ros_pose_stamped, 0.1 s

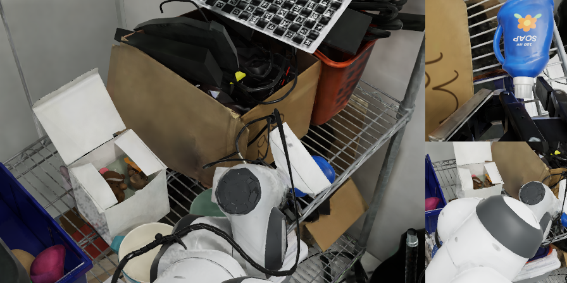R 636 -353 27, 24 -60 -76, -94 6 -34, 34. Camera 169 237 1030, 49 -43 -76, -66 -76 0
pose: {position: {x: 0.6356, y: -0.3526, z: 0.0269}, orientation: {x: 0.602, y: -0.721, z: 0.326, w: 0.108}}
gripper: {position: 0.0338}

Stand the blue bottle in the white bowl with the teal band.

pose: {position: {x: 0.6354, y: -0.3527, z: 0.0269}, orientation: {x: 0.602, y: -0.721, z: 0.325, w: 0.108}}
gripper: {position: 0.0306}
